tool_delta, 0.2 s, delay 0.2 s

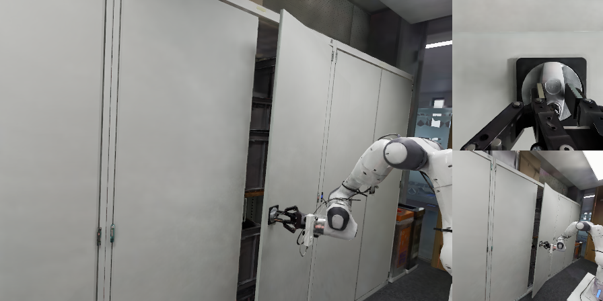R 280 408 1257, -91 0 41, 0 -100 1, 28. Camera 650, 1 8 100, 100 -7 0

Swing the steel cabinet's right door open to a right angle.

R517501417500514500472
